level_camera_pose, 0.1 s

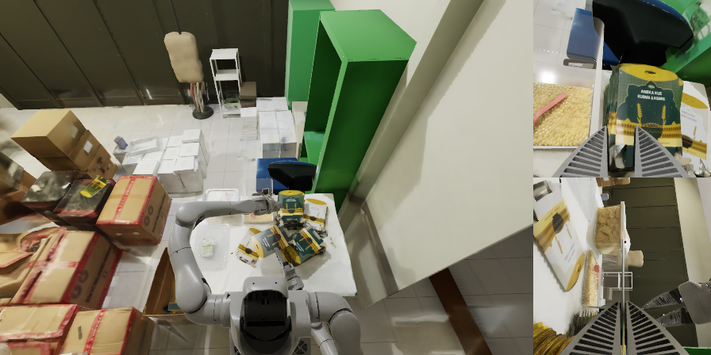R 29 1238 461, -41 8 91, -2 -100 8, 4. L 36 1181 716, 27 83 49, 95 -30 -1, 32. Camera 1388, -2 78 63, 100 2 0
R507810365459508591498400508004 L509795429527583549595470499032

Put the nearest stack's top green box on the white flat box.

R502810366462508592498400508002 L506795433525583550596474495033
